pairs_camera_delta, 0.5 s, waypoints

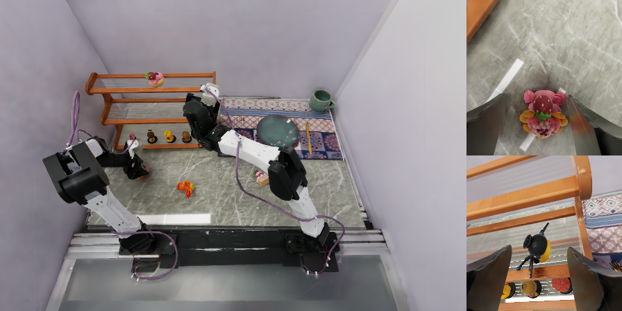R -127 -196 820, -5 -78 62, 95 15 26, 69. L -396 45 923, 66 1 75, 57 64 -51, 75. Camera 859, 2 -52 -86

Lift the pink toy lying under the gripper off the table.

R: position x=+0 y=+0 z=+0 grip=-1 | L: position x=+7 y=+9 z=+3 rotation rx=-1.4 ry=+0.8 rz=-0.5 grip=+1
